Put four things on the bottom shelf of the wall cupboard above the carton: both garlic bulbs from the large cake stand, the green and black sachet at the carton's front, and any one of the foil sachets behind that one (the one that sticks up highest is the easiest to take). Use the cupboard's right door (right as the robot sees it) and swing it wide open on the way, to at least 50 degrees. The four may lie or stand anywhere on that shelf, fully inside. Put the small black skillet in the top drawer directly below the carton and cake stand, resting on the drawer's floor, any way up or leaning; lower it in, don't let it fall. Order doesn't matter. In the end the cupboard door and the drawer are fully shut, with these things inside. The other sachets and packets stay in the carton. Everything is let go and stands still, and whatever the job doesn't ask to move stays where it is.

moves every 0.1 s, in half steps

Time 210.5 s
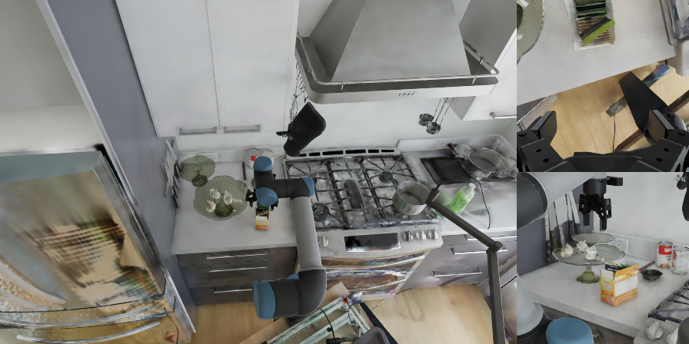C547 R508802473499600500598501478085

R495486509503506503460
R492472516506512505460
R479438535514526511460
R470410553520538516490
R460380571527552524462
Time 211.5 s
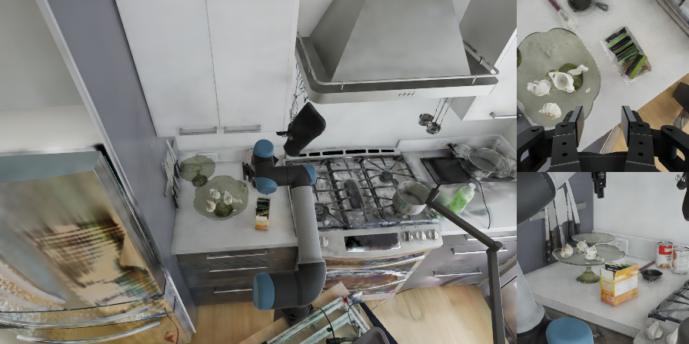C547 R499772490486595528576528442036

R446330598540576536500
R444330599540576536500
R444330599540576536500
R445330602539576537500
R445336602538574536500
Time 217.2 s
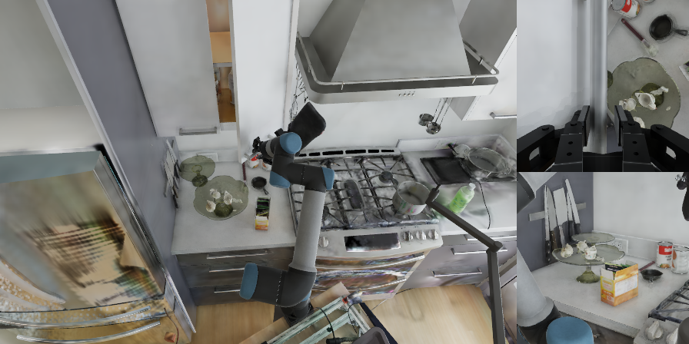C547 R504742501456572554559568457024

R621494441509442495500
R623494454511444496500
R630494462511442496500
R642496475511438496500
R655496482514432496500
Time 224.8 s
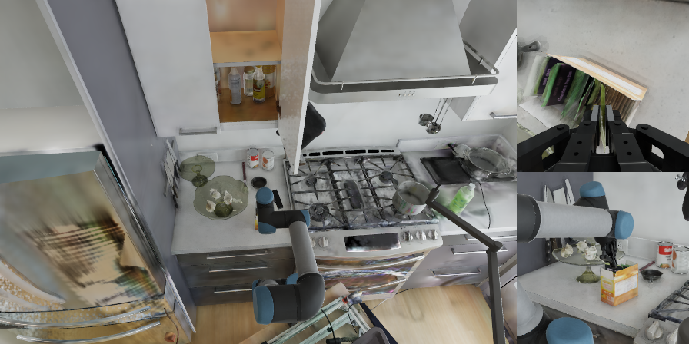C547 R511837495500592538533536413005

R500500500500500500495
R500500500500500500495
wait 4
R502482494
R505466488
R509436476
R513412469
R514398465
R514394465
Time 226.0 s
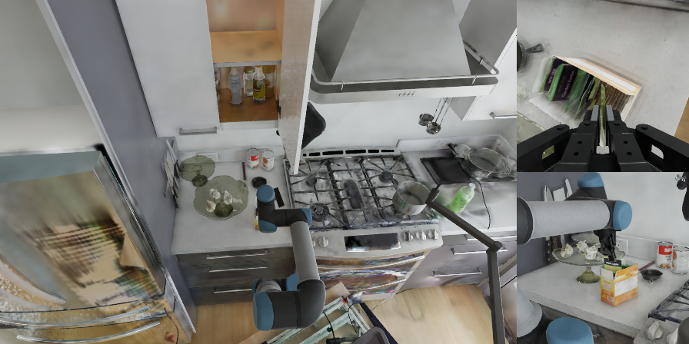C547 R512829491501593538533536413005

R512416473
R507442482
R505464491
R504478495
R501486498
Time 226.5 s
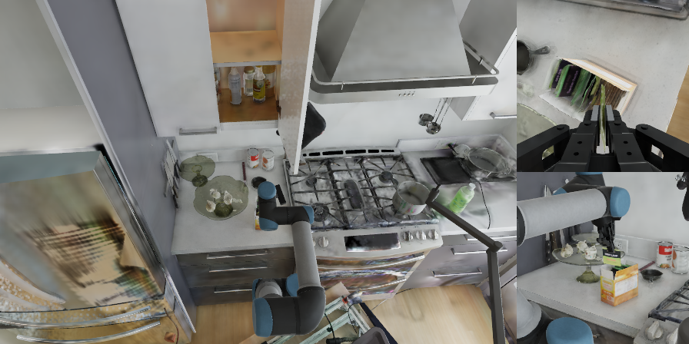C547 R513821488501593538533536413005

R501490498
R500492500
R500496500
hold
hold
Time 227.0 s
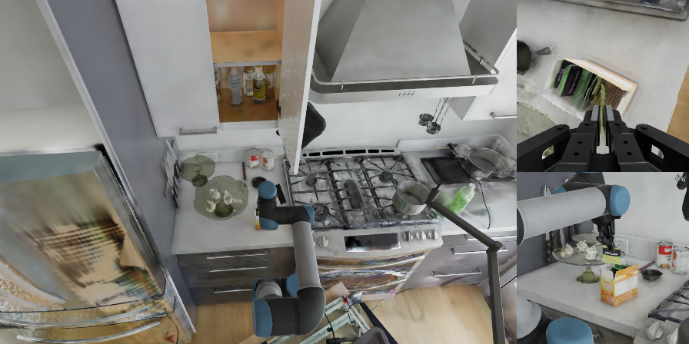C547 R514820488500592538533536413005

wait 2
R495482509503502500495
R489462517506504502495
R476420532513506503495
R465386546520510504495
R456352560525512505495
R450330567529514506495
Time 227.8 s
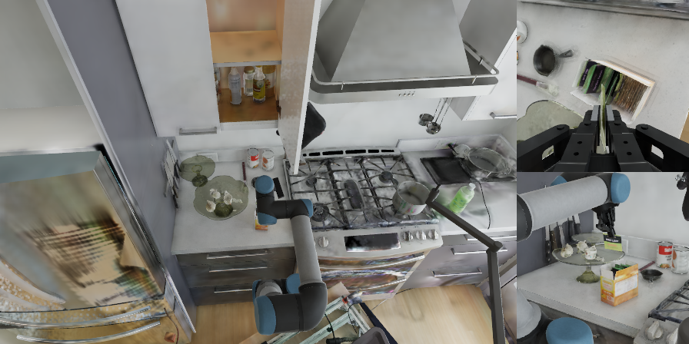C547 R510807494501589545529543415005

R446316572532514505495
R442310574532516505495
R441306575533516507495
R439304577533516507495
R439302577533516507495
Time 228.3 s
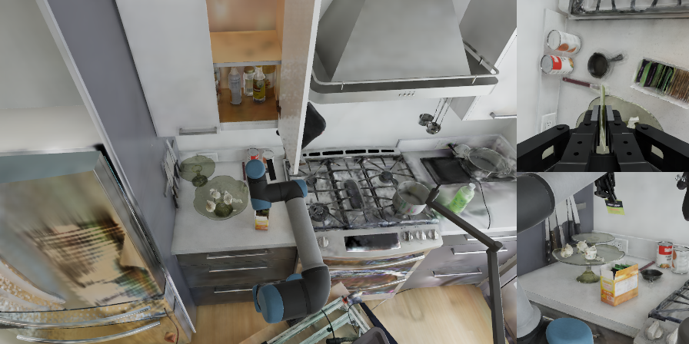C547 R502778505502580559521558421005

R439302577533516507495
R439302577533516507495
R439304577533516507495
R439304577533516507495
R439304577533516507495
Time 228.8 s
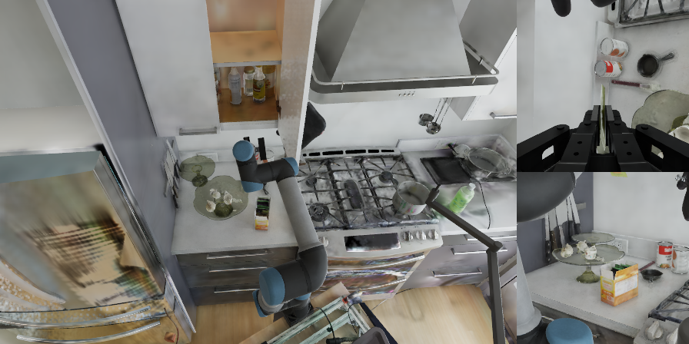C547 R493748517505569572512571431005

R442312574533514507495
R444318571533514507495
R452348559526512506495
R461376548522510505495
R472418531515506504495
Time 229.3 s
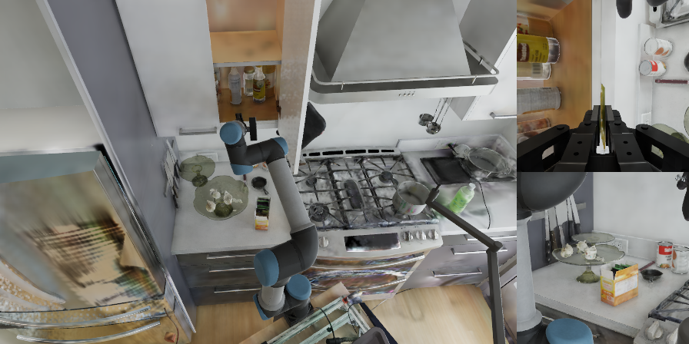C547 R486722526508557582505582443005

R481450520509504502495
R488476511
R492490506
R495498503
R496500502
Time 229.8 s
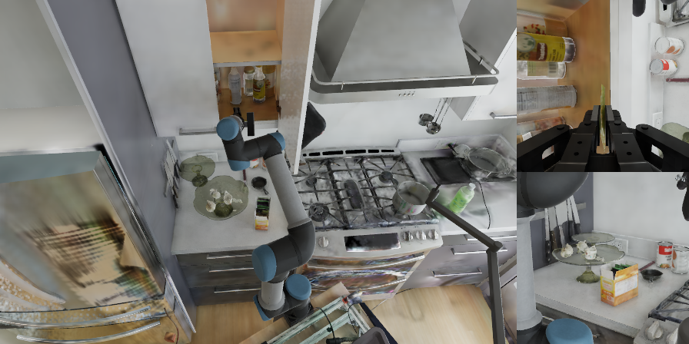C547 R484717528509554583504583445005

hold
hold
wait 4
R494502521500496500495
R485504540500492500495
R470508581500484500495
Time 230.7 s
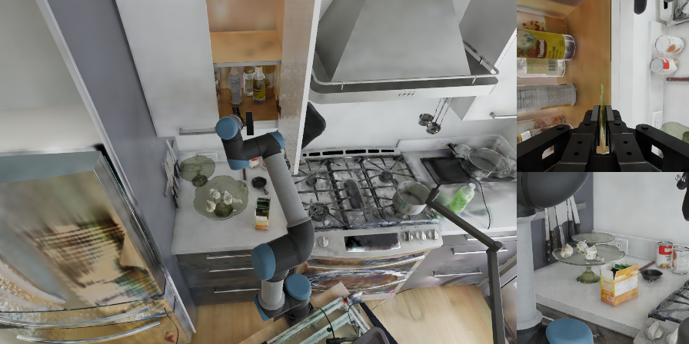C547 R483718530508555583505583445005

R457510615500478500495
R446514645500474500495
R440516665500472500495
R440520665500474500495
R442524659502478501495
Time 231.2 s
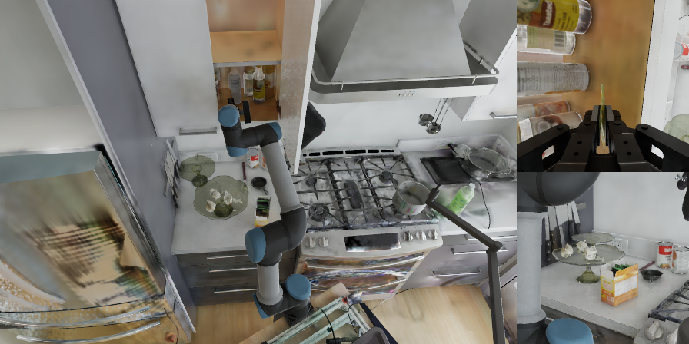C547 R475720551497555583512583445005

R451526636502486501495
R461528613503492500495
R472532581
R483534556
R491526534
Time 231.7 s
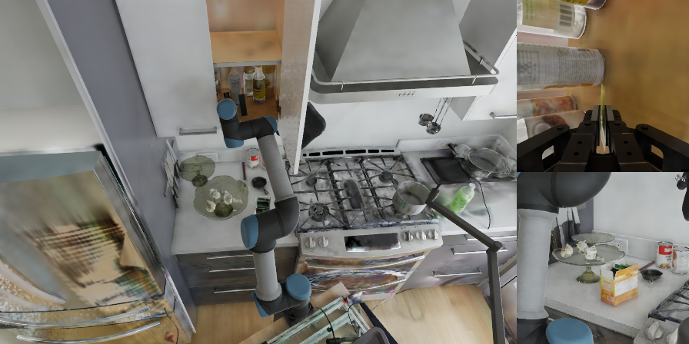C547 R469725566494554584515583447005

R496518520
R500512513500500500522
R502508507500500500522
R502506504498500499522
R502504504498500499522
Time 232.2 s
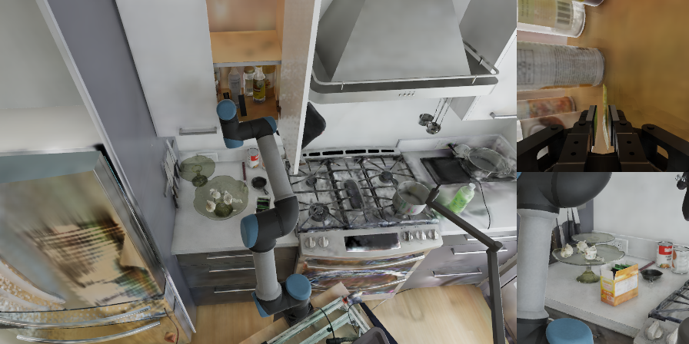C547 R468726568494554584515584447020

R500504503500500500515
R502502501
hold
hold
R500496497
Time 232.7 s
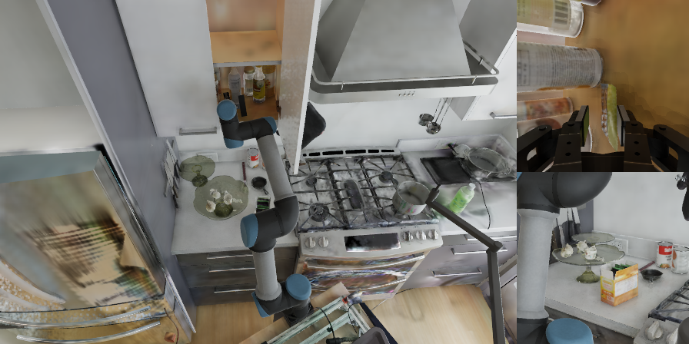C547 R468727569494554584515583447027

R500494497
R501494496
R500494497
R500496497
R500496497
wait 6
R501492483
R502482466
R504474444
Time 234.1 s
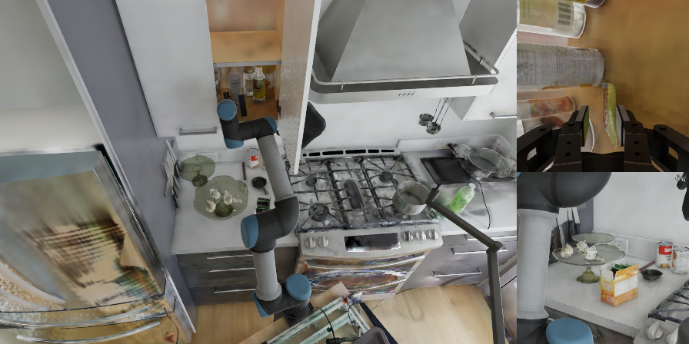C547 R469725566493554584514584447027

R507474425
R511482405496500499500
R516492389
R532530379487506494500
R547566373481512492500
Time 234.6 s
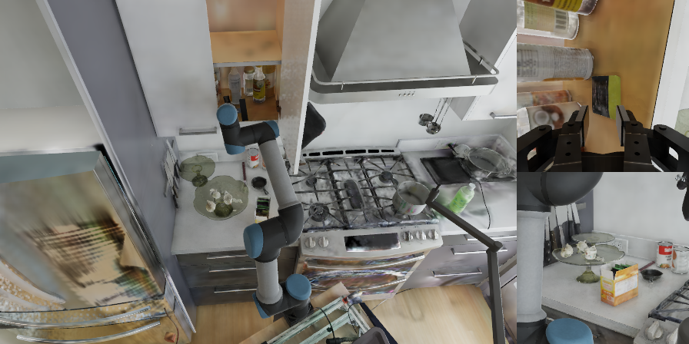C547 R471723552494556583515583446027

R565612380470518489500
R577646387463524485500
R582672397457526483488
R583688402456528482488
R582696407454530480488
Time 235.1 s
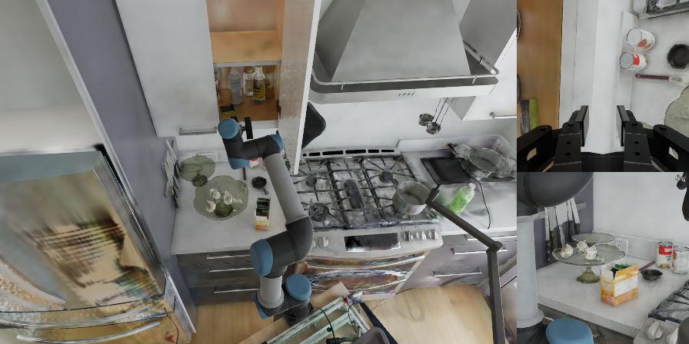C547 R482743535508570571513570430023

R581702411454530480490
R578704414452530479495
R577706416452530479500
R576706417454530478500
R576708417454530478500
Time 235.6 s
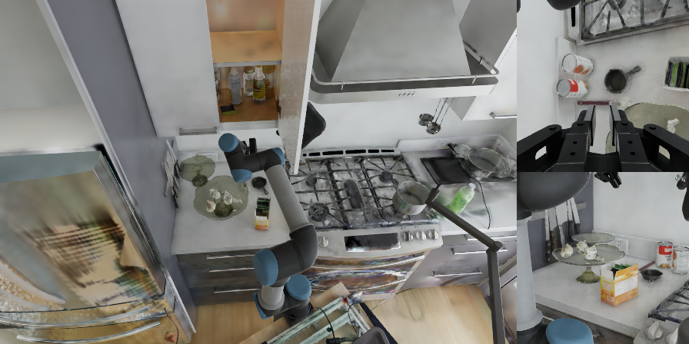C547 R493773522525583550507550414015

R576708417455530479500
R576708417457528480500
R574708419458528481500
R576708420458526481500
R567700434464524484500
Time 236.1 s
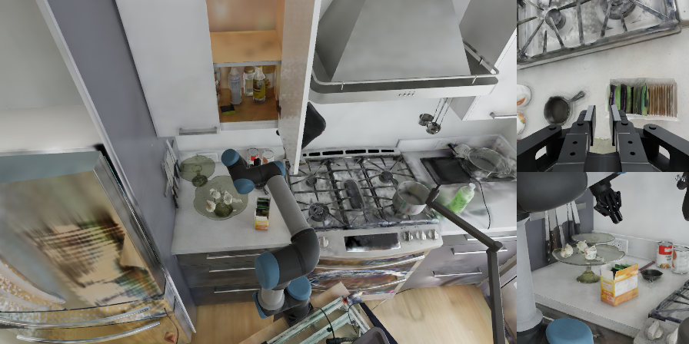C547 R503804510539588526497530405015

R558692444470520486500
R544664466479514491500
R528640484487510494500
R518600494493506496500
R510566500494502498500
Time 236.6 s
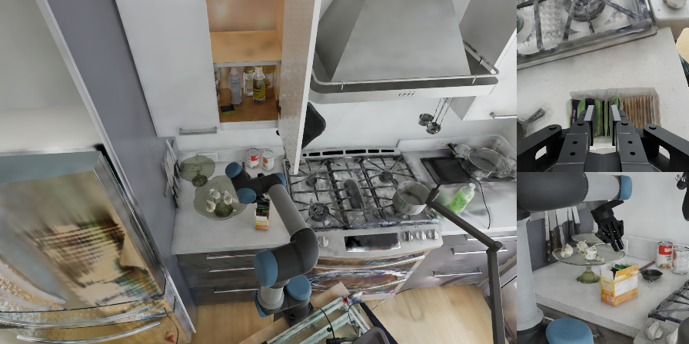C547 R509826505544588514492520402015

R507540501
R506524502
R504516501
R504512501
R504510501
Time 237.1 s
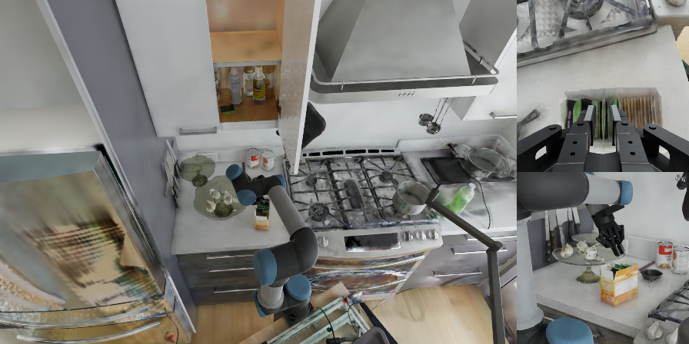C547 R510829505545588513492519402015

R503506500
hold
hold
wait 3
R499516504
R499534507
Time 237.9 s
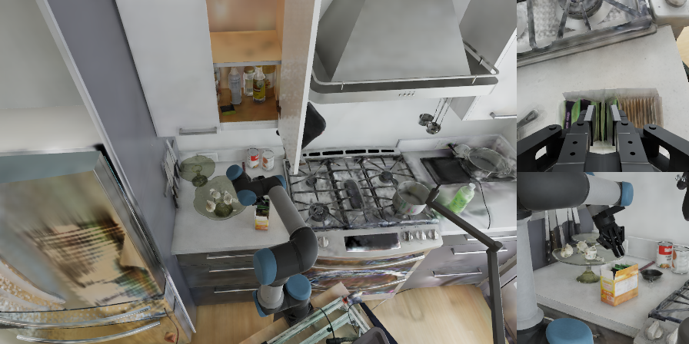C547 R510831506545588513492518402015

R500544510
R500550510
R501550508
R501548508
R501546508
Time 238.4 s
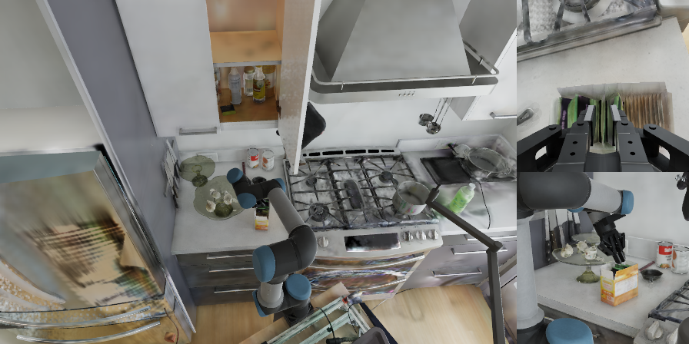C547 R510837507545588513492519402015

R501544508
R501532506
R502522504
R500512503500500500485
R502506501500500500485
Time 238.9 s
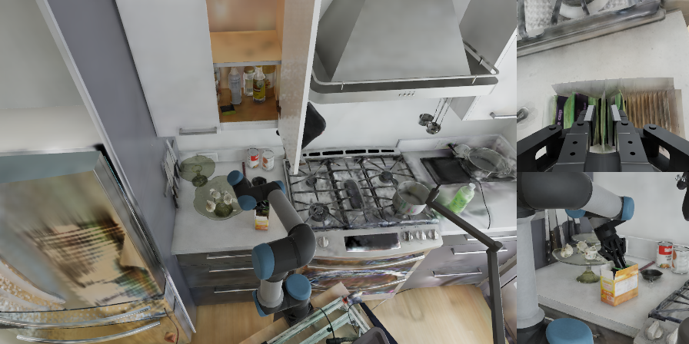C547 R510842508545588513492519402015

R500504500500500500485
hold
R500502500500500500495
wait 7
R500484497
R499466494
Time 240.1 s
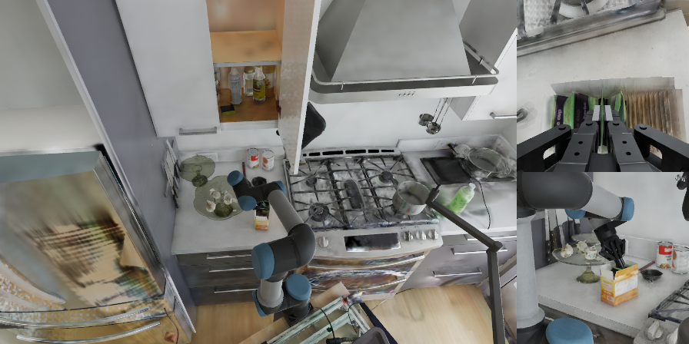C547 R510842508545588513492518402003

R499444489
R497424487
R497396482
R495374478
R496374476
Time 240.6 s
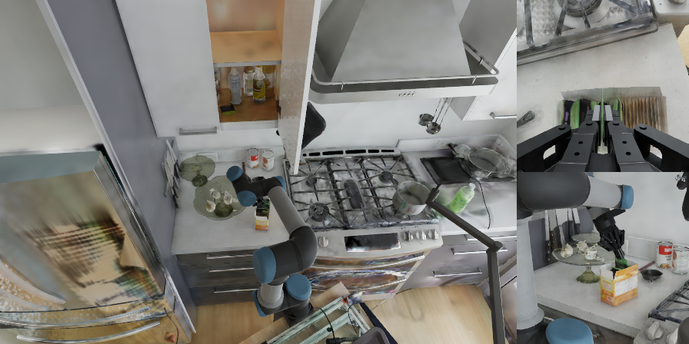C547 R510831506545588512492518402003

R496378476
R497410482
R497438487
R498462493
R497478497
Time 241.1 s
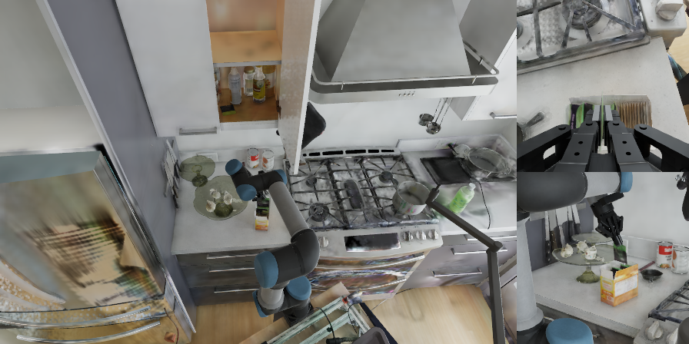C547 R510819503545588512492518402003

R497486497
R496490499
R497494500
hold
hold
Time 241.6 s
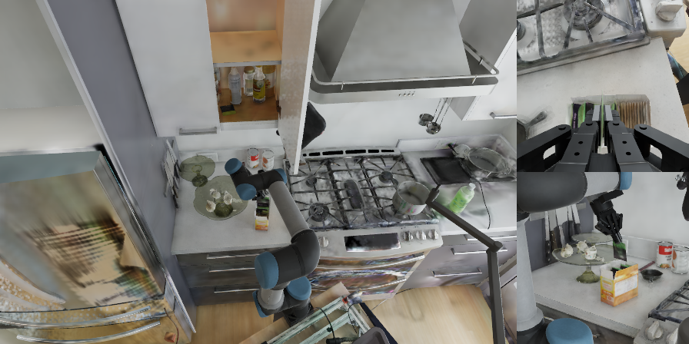C547 R510817503545588513492519402003

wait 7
R501504498
R499480504506500499497
R498456509510500498497
R496404520520498498497
R494358529528498497497
R492318538537496496497
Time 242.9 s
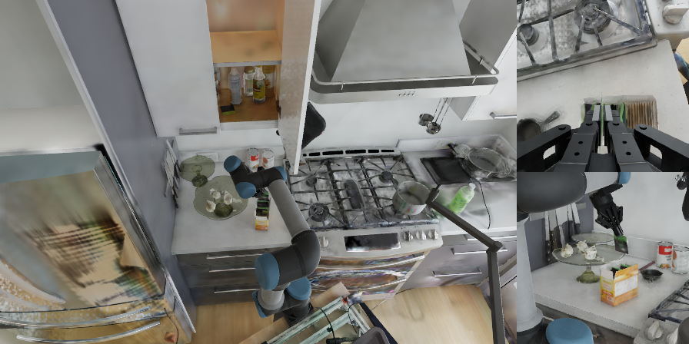C547 R509809505546587519492525403003

R491290542541496497497
R492274545545496498497
R493266546547496500497
R495264547550496499497
R495264547550496499497
